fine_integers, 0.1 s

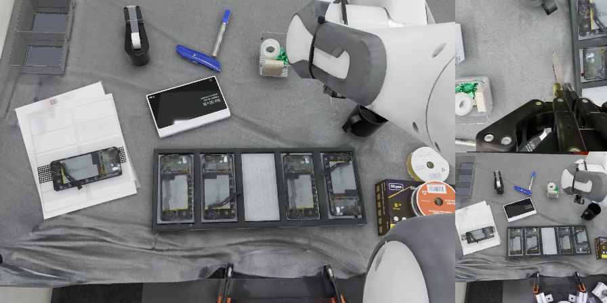R 552 -79 225, 2 -6 -100, -99 16 -3, 8. Camera 154 182 899, 35 -7 -93, -1 -100 7
55185,-7892,22470,20223,-23734,944,751

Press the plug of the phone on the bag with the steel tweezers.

55904,-12232,23266,20807,-23166,542,0
